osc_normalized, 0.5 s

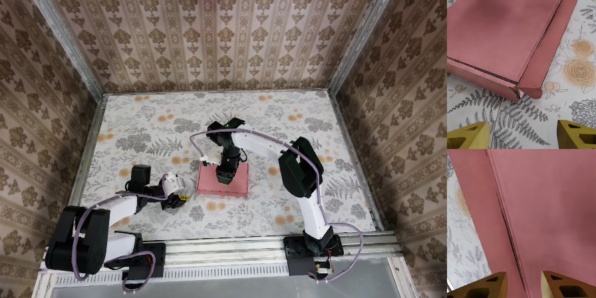R 239 -10 76, -30 14 -94, 89 -33 -33, 20. L 206 143 51, 24 -81 -54, -96 -29 1, 40. Camera -146 25 935, 52 -3 -86, -5 -100 1

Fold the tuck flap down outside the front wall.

[-0.067, 0.022, 0.000, -0.016, -0.003, 0.237, 0.43, 0.000, 0.000, 0.000, 0.000, 0.000, 0.000, 0.13]
